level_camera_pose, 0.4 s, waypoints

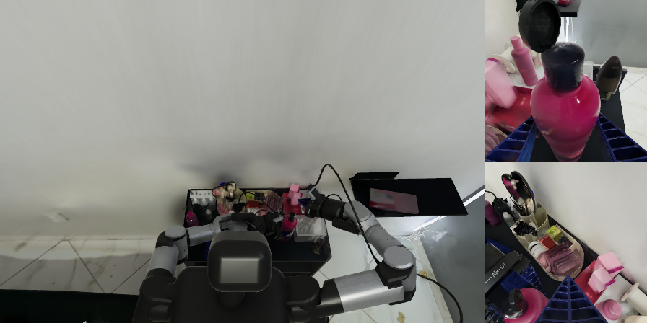R 264 1142 556, -62 56 55, 66 -1 75, 0. L 231 1260 489, 90 38 20, 22 0 -98, 67. Camera 1412, 1 83 56, 100 -1 0
R566785389438556555566499575000 L558815372590538520522500402067

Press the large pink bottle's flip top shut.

R563784385436557551562499578000 L558815372590538520522500402059
